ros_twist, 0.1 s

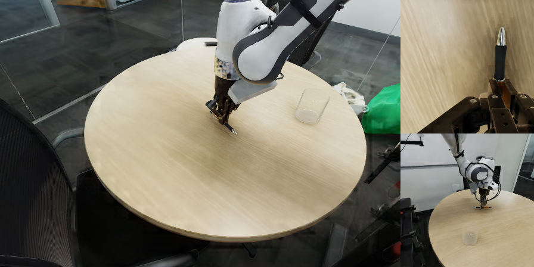R 671 27 27, 2 0 -100, 42 91 1, 11. Camera 445 538 512, 37 -61 -70, -85 -53 1

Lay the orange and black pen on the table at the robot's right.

twist: {linear: {x: -0.005, y: -0.039, z: 0.203}, angular: {x: 0.00, y: 0.00, z: 0.00}}
gripper: {position: 0.000}
